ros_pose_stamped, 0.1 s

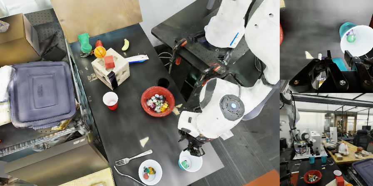R 520 242 162, 18 -7 -98, 31 95 -1, 37. Camera 766 242 945, -31 -34 -89, -74 68 0
pose: {position: {x: 0.5196, y: 0.2418, z: 0.1622}, orientation: {x: 0.154, y: 0.984, z: -0.019, w: 0.092}}
gripper: {position: 0.0367}

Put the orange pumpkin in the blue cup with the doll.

pose: {position: {x: 0.4954, y: 0.2053, z: 0.1566}, orientation: {x: 0.129, y: 0.990, z: -0.009, w: 0.053}}
gripper: {position: 0.0366}
